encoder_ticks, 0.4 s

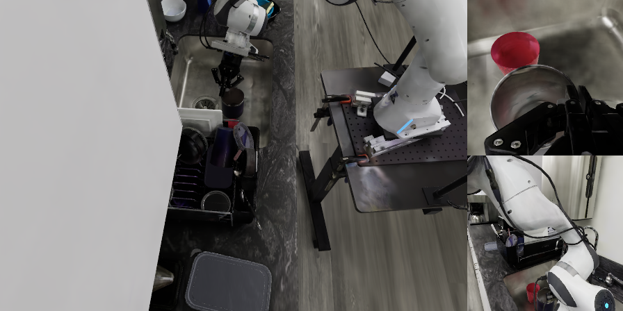R joints -26 54 -9 -95 68 113 33, 590 -185 -21, 32 72 -62, 91 -42 -2, 7. Camera 598 572 926, -3 -46 -89, -100 7 0
1751,2661,1944,963,2820,3334,2424,7

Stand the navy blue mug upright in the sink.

1746,2703,1950,995,2829,3346,2409,0
